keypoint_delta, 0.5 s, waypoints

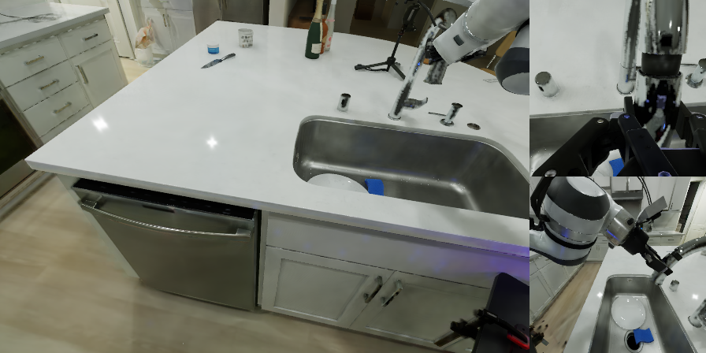R 495 236 735, 23 63 74, 96 -2 -28, 38. Camera 525, 3 69 73, 100 -4 0

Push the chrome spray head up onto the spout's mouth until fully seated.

R502485513541498490468499511
